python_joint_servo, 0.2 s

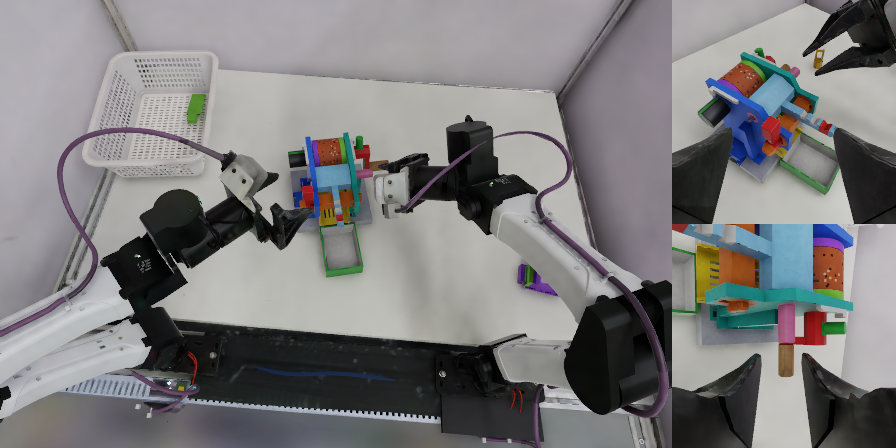R joints 22 78 53 -15 -42 -81, 320 -81 185, 28 83 -47, 70 16 70, 34. L joints -46 44 30 8 -2 0, 228 81 252, 72 -69 -7, -69 -72 1, 84. Camera -122 -14 829, 46 2 -89, 7 -100 1
right.servo_j([0.389, 1.355, 0.933, -0.260, -0.729, -1.409])
right.gripper.move(0.034)
left.servo_j([-0.795, 0.763, 0.532, 0.136, -0.034, -0.001])
left.gripper.move(0.084)

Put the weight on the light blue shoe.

right.servo_j([0.389, 1.355, 0.938, -0.260, -0.726, -1.408])
left.servo_j([-0.795, 0.763, 0.530, 0.138, -0.035, 0.001])
left.gripper.move(0.085)
